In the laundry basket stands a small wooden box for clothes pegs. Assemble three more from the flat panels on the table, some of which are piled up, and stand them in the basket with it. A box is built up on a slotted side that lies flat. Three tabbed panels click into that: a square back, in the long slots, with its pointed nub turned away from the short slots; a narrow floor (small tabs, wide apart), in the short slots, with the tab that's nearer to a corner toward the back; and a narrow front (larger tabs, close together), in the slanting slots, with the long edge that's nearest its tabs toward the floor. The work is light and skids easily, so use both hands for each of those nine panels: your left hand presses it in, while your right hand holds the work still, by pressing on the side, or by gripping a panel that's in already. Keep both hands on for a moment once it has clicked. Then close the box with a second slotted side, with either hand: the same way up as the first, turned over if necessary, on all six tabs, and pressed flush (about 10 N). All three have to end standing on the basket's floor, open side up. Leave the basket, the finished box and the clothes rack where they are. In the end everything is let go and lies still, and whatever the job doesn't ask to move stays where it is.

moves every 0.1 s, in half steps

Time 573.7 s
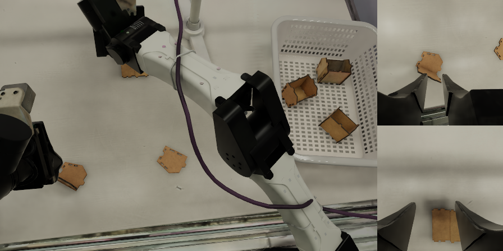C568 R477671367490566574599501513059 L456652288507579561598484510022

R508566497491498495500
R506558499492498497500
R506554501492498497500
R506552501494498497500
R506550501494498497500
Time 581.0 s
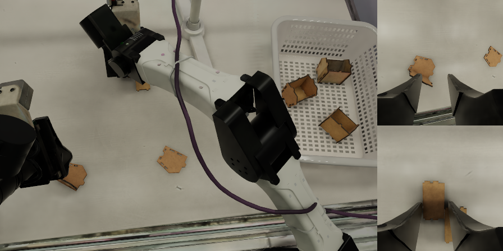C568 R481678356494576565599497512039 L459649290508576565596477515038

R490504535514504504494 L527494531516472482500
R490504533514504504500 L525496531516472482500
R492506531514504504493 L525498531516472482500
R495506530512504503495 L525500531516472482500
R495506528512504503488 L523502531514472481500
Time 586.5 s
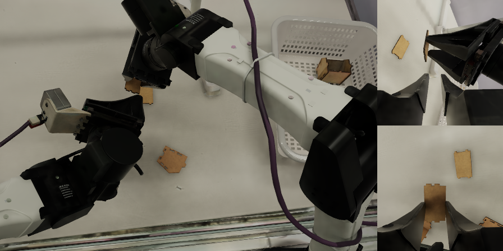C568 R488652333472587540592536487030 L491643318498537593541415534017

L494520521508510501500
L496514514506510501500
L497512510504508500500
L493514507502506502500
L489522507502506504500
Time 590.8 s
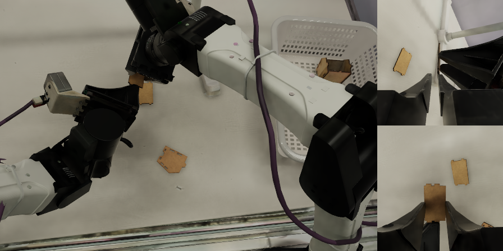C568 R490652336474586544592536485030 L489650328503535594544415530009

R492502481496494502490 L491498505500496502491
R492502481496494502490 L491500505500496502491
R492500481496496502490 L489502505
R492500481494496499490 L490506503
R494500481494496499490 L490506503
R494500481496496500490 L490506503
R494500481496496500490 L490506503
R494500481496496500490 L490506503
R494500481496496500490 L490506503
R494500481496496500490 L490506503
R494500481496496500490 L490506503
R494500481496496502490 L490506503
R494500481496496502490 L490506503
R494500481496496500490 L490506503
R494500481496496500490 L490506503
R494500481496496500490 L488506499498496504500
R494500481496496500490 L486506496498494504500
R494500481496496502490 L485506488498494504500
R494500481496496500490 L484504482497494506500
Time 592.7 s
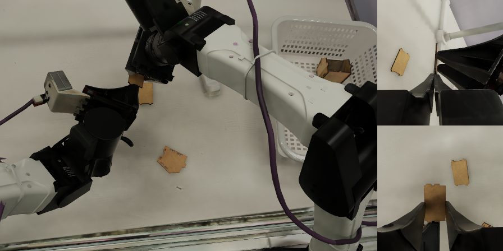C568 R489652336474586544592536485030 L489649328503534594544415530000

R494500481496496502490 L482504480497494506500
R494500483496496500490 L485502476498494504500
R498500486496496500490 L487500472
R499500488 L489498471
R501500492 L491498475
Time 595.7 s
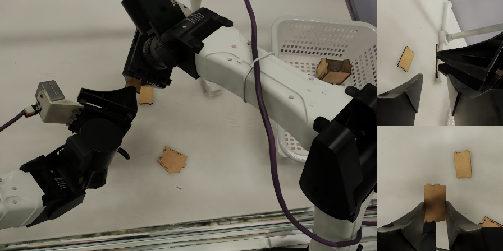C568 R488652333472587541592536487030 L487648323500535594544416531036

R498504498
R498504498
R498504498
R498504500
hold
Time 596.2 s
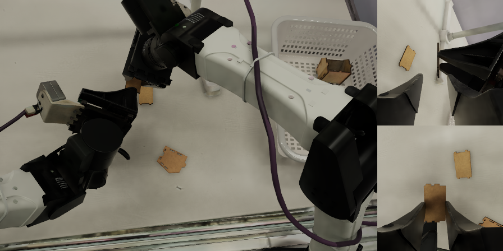C568 R488652333472587541592536487030 L487649323501536593544416532036

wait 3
R500496500
R500496500
R498496500
R498496498 L502496504
R498496498 L503498506
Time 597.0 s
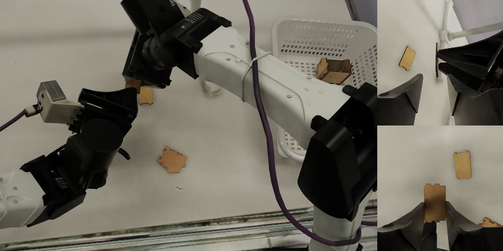C568 R488653333472587540592536487030 L487649323501536593545416532036

L505498511502500498500
L506498517
L508492521505500494500
L509486523507500493500
L509478529507498491500
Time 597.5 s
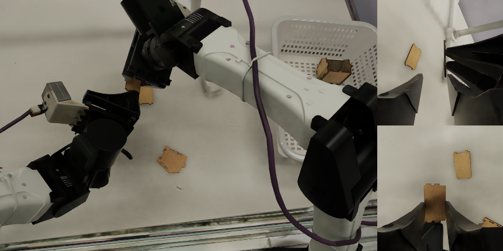C568 R488653333472587540592536487030 L488653323501538593548418533036

L507476529507498491489
L507476529507498491489
L505478523507498493491
L504482521507498495500
L502480516507498495500
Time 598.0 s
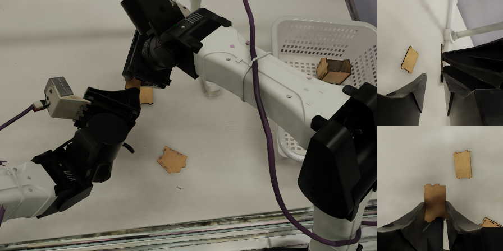C568 R488653333472587540592536487030 L488652326501537593547418533025

L500480514507498495500
L500480514505498494500
L500480514505498494500
L501480512505498494500
L503484506505498494500
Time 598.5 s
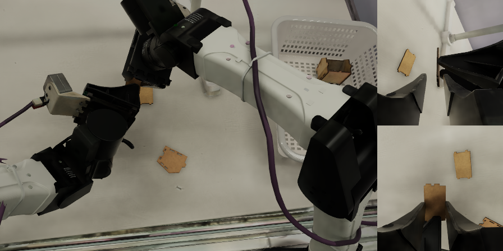C568 R488653333472587540592536487030 L488651327501536593545417532025

L504492502
L502494500
hold
hold
hold
L500500500500500500494
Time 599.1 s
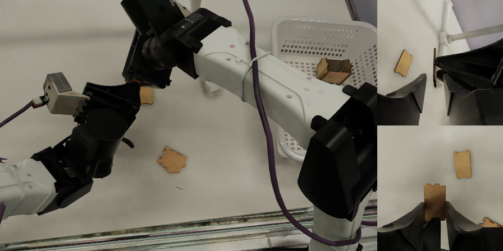C568 R488653333472587540592536487030 L488650328501535594544416531024

L500500502500500500494
L498500504500500500495
L497500506
L497502508500500500494
L497502508500500500495
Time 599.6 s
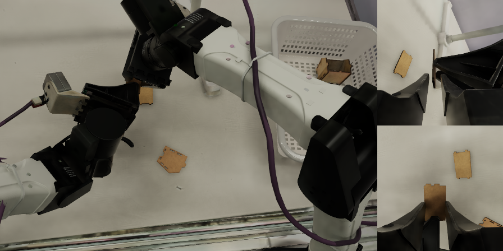C568 R488653333472587540592536487030 L488650328501535594544416531016

L497504506
L500504504
L500504502
L500506502
L500506502498502502494
L500506502498502502494
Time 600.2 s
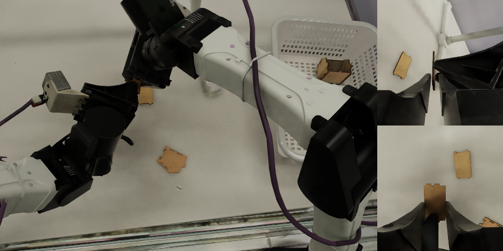C568 R488653333472587540592536487030 L488650329501534594543415531012

L500504500498502502495
hold
L500502500500500502495
hold
hold
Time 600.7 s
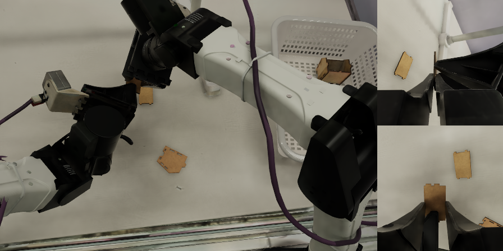C568 R488653333472587540592536487030 L488650329501535594544416531002

hold
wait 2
R500500500500500500518
R500500500500500500518
R500500500500500500516
hold
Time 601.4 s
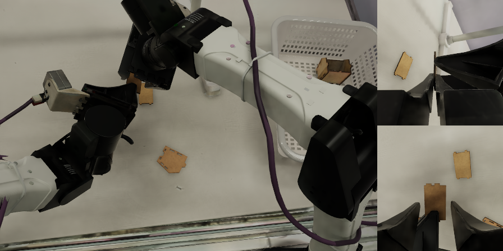C568 R488653333472587540592536487046 L488650329501535594544416531002

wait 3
R504498500
R504496498
R508492497 L497510494494500501499
R511484495498500498500 L497520490490502503499
R513476495 L489532475475506505499
R512472497 L480542460461508506499
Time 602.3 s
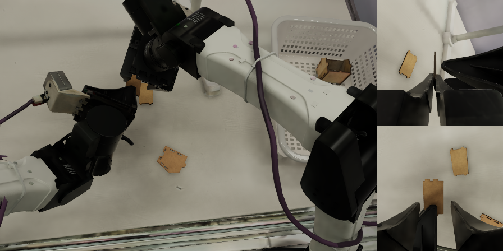C568 R490652331474588538593534486047 L487653328501539592547419534003

R510464503 L470532444450510500499
R509454509 L461518437442508496499
R504446515507496507500 L457510431436506493499
R500444516509494509500 L456514425432506492499
R489450509517484512500 L455522416428504494499
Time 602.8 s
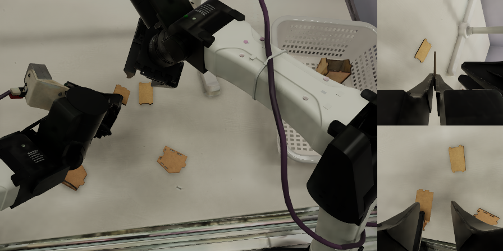C568 R492647331473588539593535487047 L481649321506561579545428553003

R478454502523476515500 L452528412426500496499
R468468482528466515500 L450524410424498495499
R461486467532458516500 L450518408426494496499
R453500454534452516500 L450514408426492496499
R442502445538448516500 L450510404428490496499
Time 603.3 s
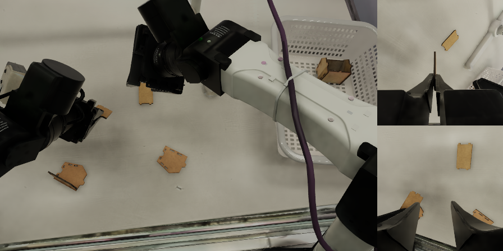C568 R491646325461582543591540508047 L473649313506585553541450576003

R438498445542446517500 L450508404428486496499
R439492449546448519500 L450508404428484498499
R439488451550450520500 L452510404428482500499
R439488453552452522500 L452510404427480502499
R439488451552454520460 L454508410431478502499
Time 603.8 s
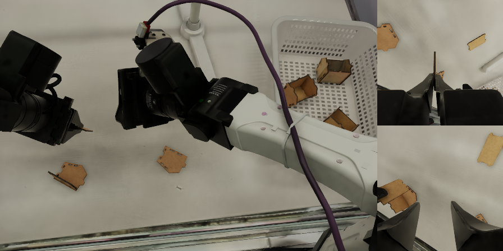C568 R486651312444570544582539542041 L465647304503597523533477592003

R439486451554454522460 L455504418435476503499
R439484451554456520465 L463514433447478502499
R441482449556458522495 L472522449458480499499
R439480449558460523500 L483544458470486499499
R441480449560462523500 L489560469478488498499
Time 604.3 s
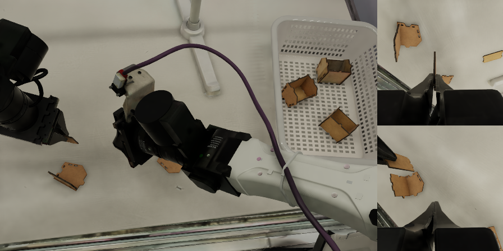C568 R480655300430557543567531568000 L459649301500600505524495597003

R443478449562466523500 L492574463480492500499
R445476452564470523500 L494582461480492500499
R449480452560474523500 L494564465482494500499
R451484452558476523500 L496548467484494500499
R450502464546480519500 L495528471486494498499
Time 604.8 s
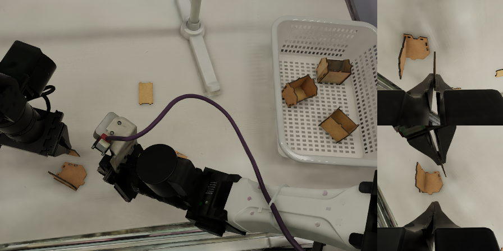C568 R473656286415537539545510589000 L458660298499600499523501597003

R451524472537484512500 L495520471486494498499
R449540492525492509500 L495516469486494498499
R451544507517496506500 L496516467484494500499
R460528512511498507500 L496516465484494500499
R458516515509500509500 L494516465484494500499
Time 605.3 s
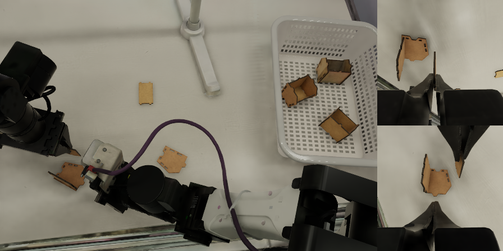C568 R469666284414535536539501592000 L458661298500600499522501597003

R454502519509500511500 L494512467486494500499
R449502520509502513500 L495506475488496501499
R458510519507502509500 L496502483492498501499
R466512516505502507500 L497500490
R468508517505502507500 L499500494
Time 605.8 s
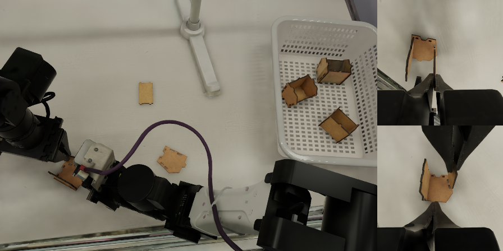C568 R464669285413533536539501592000 L458663295500600494520506598003

R468504519505502507500
R468506519505502507500
R472508515505502507500
R474506513505502507500
R479506512505502507500
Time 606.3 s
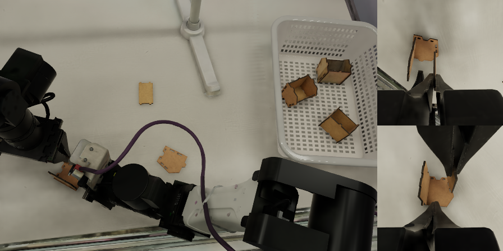C568 R462671286413533536539501592000 L457663295499600493520507598003

R478500514505502507500
R478498514505502507500
R479496512505502507500
R481498510505500507500
R483500510506502505500
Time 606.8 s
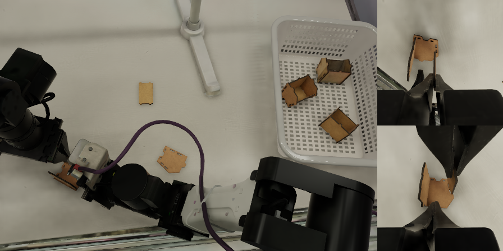C568 R462671286413533536539501592000 L457663295499600493520507598003

R483500510506502505500
R485500508
R489498507
R495494506
R498494504
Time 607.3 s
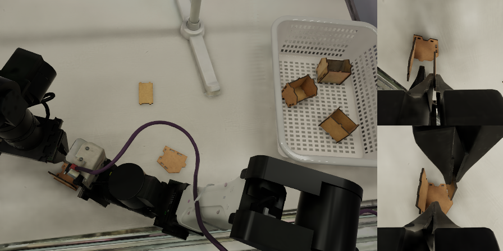C568 R460671287413530538540499592000 L457663295499600493520507598003

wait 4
R500502500 L502502504502500498499
R498502500500498500500 L501502506
R496510502 L503508506504500496499
R494520501 L503514506
R496530502 L502520504
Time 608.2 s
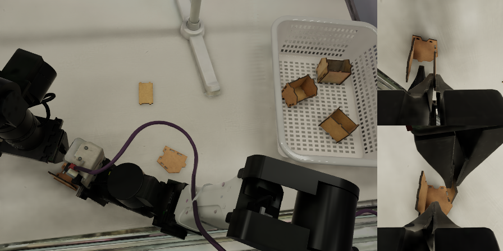C568 R459672288412530538540499592000 L458663295500600494520506598003

R498536500 L500522502
R500524500 L500516502
R500514500 L498512502500500498499
R500506500500498500500 L498508502
R502508498 L498508502
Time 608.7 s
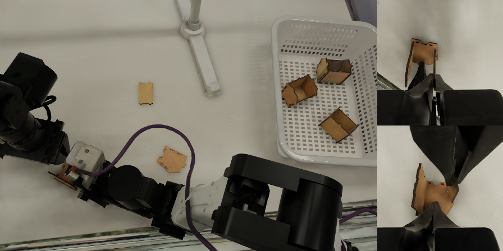C568 R459675288413530538540499592000 L458665295500600494520506598003

R504514498498498496500 L498506500
R508520497499498494500 L498506500
R510524497497498492500 L498506500
R511526495497498492500 L498506500
R513530495497498490500 L498504500
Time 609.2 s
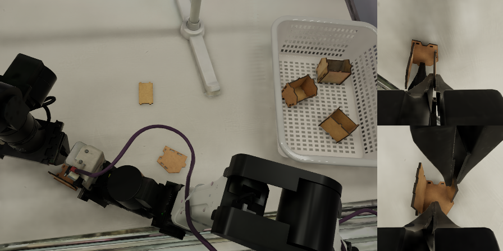C568 R459676288413530538540498592000 L457666295501600494520506598003

R513532495495498489500
R513530495495498489500
R513528495495498491500
R513528495495498491500
R513528495495498491500
R513528495495498491500
R513528495495498491500
R513528495497498492500
R513526495497498492500
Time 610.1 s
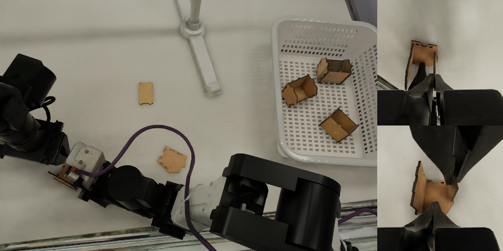C568 R459676288413531538539498592000 L457666295501600494520506598003

R513526495497500492500
R513526495497500490500
R513526495497500490500
R513526495497500490500
R513524495497500492500
R513524495497500492500
R513524495497500492500
R513524495497500492500
R510522497497500492500
R510520497497500492500
R510520497497500492500
R510520497497500492500
R510520497497500494500
R510518497497500494500
R510520497499500492500
R510520497499500492500
R510520497499500492500
R510518497497500494500
R510518497497500494500
R510520497497500494500 L500500502
R510520497499500492500 L502502502
R510518497499500492500 L502504504
R510520497497500492500 L502508504502500498499
R510520497497500492500 L500508502
R510520497497500492500 L500510502
R510520497497500492500 L500506502
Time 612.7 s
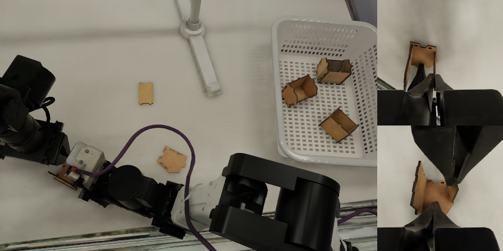C568 R459676288413531538539498592000 L457667295502600494520505598003

R510520497497500492500 L500504500
R510520497497500492500 L498506498498502502499
R510520497499500492500 L498506498
R510520497499500492500 L492512495497502506499
R510520497497500492500 L489516491495502508499
R510520497497500492500 L483522488493502509499
R510520497497500492500 L479528486492502513499
R510520497497500492500 L474540483492502517499
R510520497497500492500 L468550482492502519499
R510520497499500492500 L461566473487502525499
R510520497499500492500 L455580467483502528499
